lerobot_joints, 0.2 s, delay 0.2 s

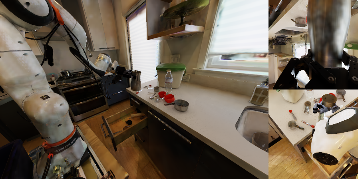R joints 12 -4 9 -135 -79 107 131, 545 -38 199, 41 -85 -34, 91 42 3, 71. Camera 48 -487 379, 65 64 -40, 67 -73 -9
{"j1.pos": 12.0, "j2.pos": -3.6, "j3.pos": 8.6, "j4.pos": -134.9, "j5.pos": -79.0, "j6.pos": 106.7, "j7.pos": 131.3, "grip.pos": 81}

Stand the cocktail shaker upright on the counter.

{"j1.pos": 10.2, "j2.pos": 6.8, "j3.pos": 6.8, "j4.pos": -125.7, "j5.pos": -88.1, "j6.pos": 107.2, "j7.pos": 131.3, "grip.pos": 35}
